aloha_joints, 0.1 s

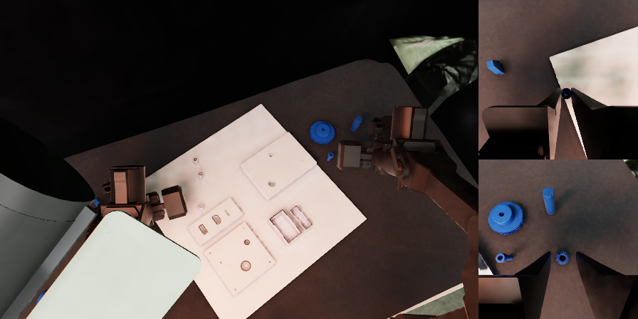R joints -24 98 54 -14 0 0, 367 -411 49, 48 -21 -85, -40 -92 0, 32. L joints -20 113 71 -19 -8 -14, 440 112 39, 50 -5 -86, -8 -100 1, 10. Camera 151 -6 778, 39 -14 -91, -36 -93 -1
[-0.352, 1.964, 1.237, -0.330, -0.135, -0.240, 0.12, -0.411, 1.713, 0.941, -0.242, 0.001, 0.002, 0.37]

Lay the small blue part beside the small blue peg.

[-0.150, 1.899, 1.094, -0.232, -0.046, -0.064, 0.04, -0.411, 1.713, 0.941, -0.242, 0.001, 0.002, 0.37]
